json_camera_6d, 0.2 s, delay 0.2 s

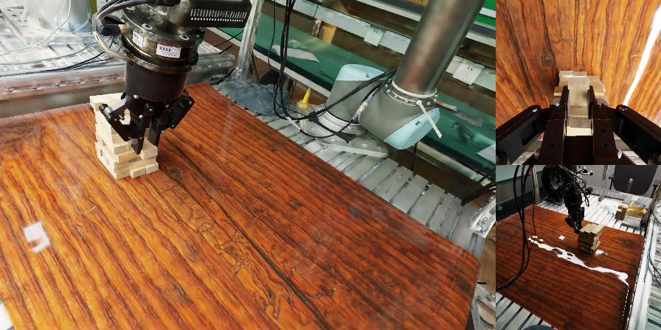R -165 -36 460, -37 61 70, -70 31 -65, 24. Camera 371, 21 -77 -60
{"arm": {"position": [-0.165, -0.036, 0.460], "rotation": [0.615, 0.724, -0.312, -0.696, 0.314, -0.646], "gripper": 0.024}}

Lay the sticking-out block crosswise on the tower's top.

{"arm": {"position": [-0.163, -0.031, 0.459], "rotation": [0.584, 0.770, -0.257, -0.696, 0.312, -0.647], "gripper": 0.024}}
